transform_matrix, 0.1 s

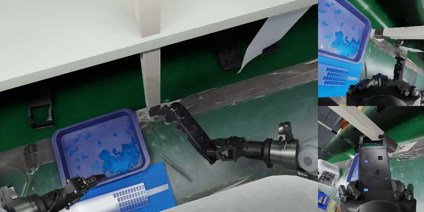R 255 -192 147, 42 77 -48, 29 -62 -73, 77. L 246 104 228, 24 -76 -61, 27 -55 79, 7. Camera 117 -10 1092, 30 -9 -95, -30 -95 0
right matrix: 0.859 0.293 0.421 0.255 -0.166 -0.617 0.769 -0.192 0.485 -0.730 -0.481 0.147; gripper: 0.077
left matrix: 0.931 0.273 0.240 0.246 0.356 -0.549 -0.756 0.104 -0.075 0.790 -0.609 0.228; gripper: 0.007

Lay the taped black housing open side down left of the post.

right matrix: 0.931 0.190 0.311 0.242 -0.213 -0.409 0.887 -0.147 0.295 -0.893 -0.341 0.165; gripper: 0.055
left matrix: 0.907 0.294 0.301 0.257 0.407 -0.430 -0.806 0.097 -0.108 0.854 -0.510 0.246; gripper: 0.005
